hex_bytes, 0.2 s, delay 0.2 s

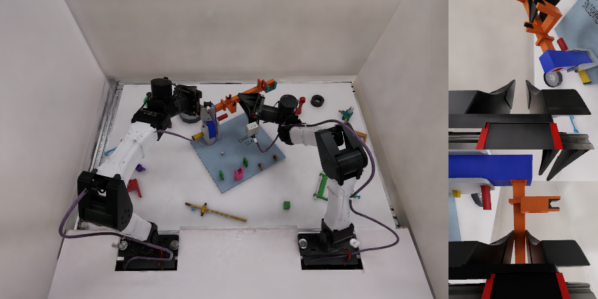R 51 754 651, -96 0 29, 0 -100 0, 24. L -106 678 617, 63 38 68, -2 88 -47, 27. Camera 950, -1 87 50, 100 1 0

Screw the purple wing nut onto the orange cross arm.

8208028287FF7F87FEFFF800800800800800800B58
